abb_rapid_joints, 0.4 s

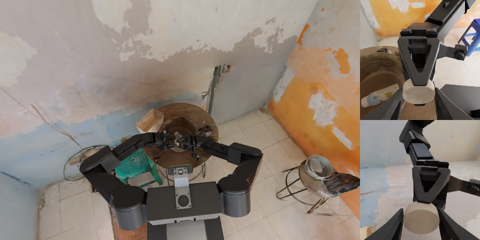R joints -45 33 82 -82 22 -33 -50, 384 -4 274, -11 95 30, 2 -30 95, 43. L joints 55 -40 -70 102 65 -28 -32, 384 11 284, 6 -86 -50, -100 -8 1, 39. Camera -164 7 1325, 56 -3 -83, -10 -99 -3
T_ROB_R: MoveAbsJ [-45.3,33.4,81.6,-82.2,21.8,-33.4,-49.9], vmax, fine, tool0;
T_ROB_R: g_MoveTo 43.4;
T_ROB_L: MoveAbsJ [55.4,-40.4,-70.2,102.4,65.5,-28.3,-31.8], vmax, fine, tool0;
T_ROB_L: g_MoveTo 39.5;

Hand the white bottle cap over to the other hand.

T_ROB_R: MoveAbsJ [-45.4,33.3,81.6,-82.2,21.8,-33.3,-50.0], vmax, fine, tool0;
T_ROB_R: g_MoveTo 0.0;
T_ROB_L: g_MoveTo 0.0;
